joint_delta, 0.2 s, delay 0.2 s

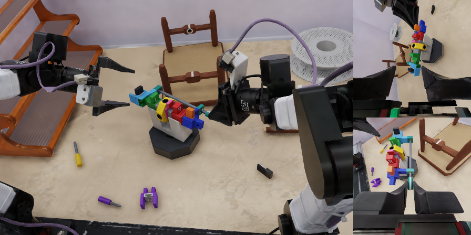R joints 11 78 31 17 -50 -10, 292 -120 120, 41 85 -33, 84 -49 -22, 16. L joints -17 76 51 -17 55 90, 304 86 195, 15 -91 -39, -65 21 -73, 77. Camera -250 -196 701, 65 21 -73, 14 -98 -16

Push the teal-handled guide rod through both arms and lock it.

R506506504510503508484 L500500500500500500501
